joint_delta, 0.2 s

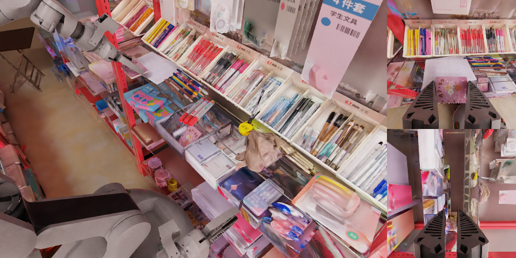R joints -109 -12 6 -89 -77 5 -38, 425 -343 125, 100 -3 0, 0 0 100, 37. L joints 87 68 -19 -137 -117 50 59, 495 289 297, 67 -5 -74, -7 -100 1, 100. Camera 110 -563 840, 44 56 -70, 78 -63 -1

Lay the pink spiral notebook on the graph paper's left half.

R500500500500500500500501 L410560585569474470487496
